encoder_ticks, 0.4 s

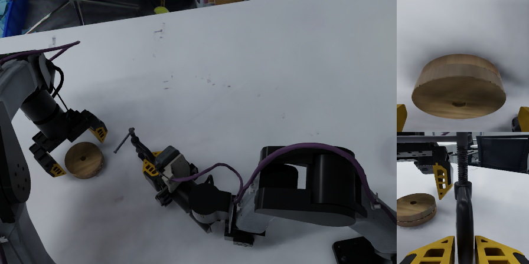R joints 70 133 48 79 35 2, 260 117 56, 83 56 -7, 56 -83 1, 13. L joints -1 118 83 -72 13 -34, 312 266 39, -27 -23 -93, 58 -82 3, 92. Camera -59 79 806, 44 -8 -90, -19 -98 0
2842,3559,2597,2952,2450,2076,13,2038,3389,2998,1229,2201,1664,92

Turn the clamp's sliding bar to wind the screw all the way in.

2840,3560,2589,2937,2436,2087,0,1930,3258,3053,1151,2161,1570,93
